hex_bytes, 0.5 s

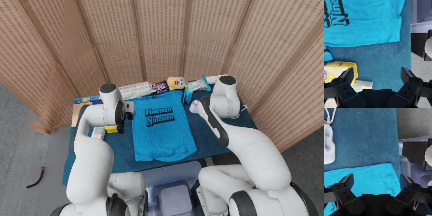R 267 872 511, 0 100 0, 5 0 -100, 85. L -241 875 476, -1 100 0, 7 0 -100, 85. Camera 1186, -2 83 56, 100 2 0

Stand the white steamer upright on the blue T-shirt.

80D5D69478058058750055CD7459B7801803478005
